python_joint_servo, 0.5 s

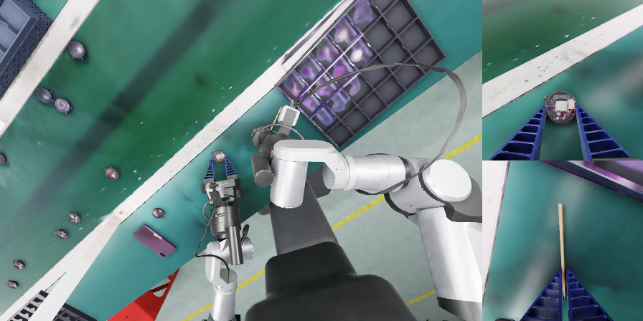R joints -48 -23 56 -92 -46 90 21, 290 -33 13, 1 0 -100, -70 -72 -1, 8. L joints 27 21 -30 -120 -22 33 60, 274 144 10, 75 -17 -64, -22 -98 0, 41. Camera 536 -40 706, -39 16 -91, -38 -93 0
right.servo_j([-0.844, -0.398, 0.980, -1.608, -0.795, 1.578, 0.367])
right.gripper.move(0.008)
left.servo_j([0.477, 0.372, -0.525, -2.097, -0.381, 0.571, 1.049])
left.gripper.move(0.041)

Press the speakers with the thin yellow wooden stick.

right.servo_j([-0.847, -0.408, 0.967, -1.651, -0.802, 1.609, 0.379])
right.gripper.move(0.000)
left.servo_j([0.477, 0.379, -0.528, -2.114, -0.377, 0.585, 1.051])
left.gripper.move(0.023)
